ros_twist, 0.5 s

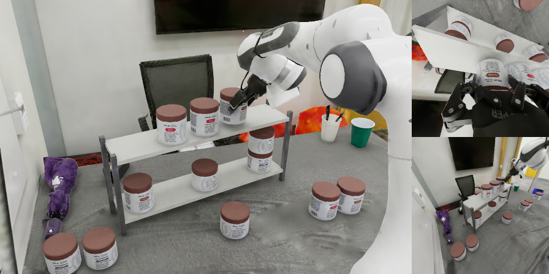R 780 1 346, 50 29 -82, -49 87 1, 86. Camera -259 433 843, 84 -26 -48, -29 -96 0

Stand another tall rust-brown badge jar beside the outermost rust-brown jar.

twist: {linear: {x: -0.001, y: 0.000, z: 0.001}, angular: {x: 0.00, y: 0.00, z: 0.00}}
gripper: {position: 0.046}
